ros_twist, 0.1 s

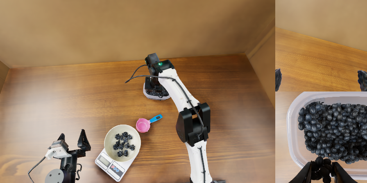R 480 -106 104, 15 6 -99, -13 -99 -8, 20. L 246 259 195, 100 3 -8, 5 -97 25, 88. Camera 71 -4 865, 47 -2 -88, -7 -100 -1

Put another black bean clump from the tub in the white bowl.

right_twist: {linear: {x: -0.001, y: -0.003, z: 0.009}, angular: {x: 0.00, y: 0.00, z: 0.00}}
right_gripper: {position: 0.019}
left_twist: {linear: {x: 0.000, y: 0.000, z: 0.000}, angular: {x: 0.00, y: 0.00, z: 0.00}}
left_gripper: {position: 0.088}
